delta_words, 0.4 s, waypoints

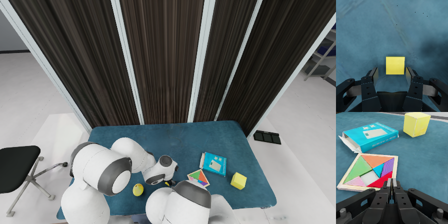R 172 1054 279, 74 54 40, 48 -1 -88, 2. L -18 1063 333, 0 100 -1, 84 -1 -54, 50. Camera 1090, -1 72 69, 100 1 0

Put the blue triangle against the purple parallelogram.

R left 2 down 13 away 6 tipaway 1 ccw 1 close 1 L right 6 down 7 tipaway 0 open 1
